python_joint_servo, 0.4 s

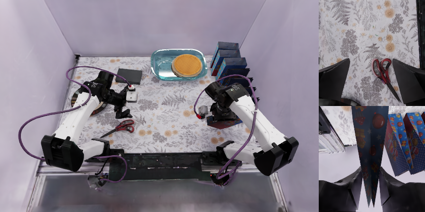R joints 28 65 64 -90 18 -63, 158 -313 197, 14 -29 -95, 99 3 13, 29. L joints -12 64 58 -64 47 73, 192 158 192, 8 -77 -63, -99 1 -13, 88. Camera -220 27 942, 49 0 -87, 2 -100 1
right.servo_j([0.490, 1.133, 1.121, -1.563, 0.311, -1.096])
right.gripper.move(0.029)
left.servo_j([-0.211, 1.118, 1.014, -1.110, 0.828, 1.269])
left.gripper.move(0.088)

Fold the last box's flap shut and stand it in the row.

right.servo_j([0.472, 1.365, 0.957, -1.553, 0.767, -0.919])
right.gripper.move(0.000)
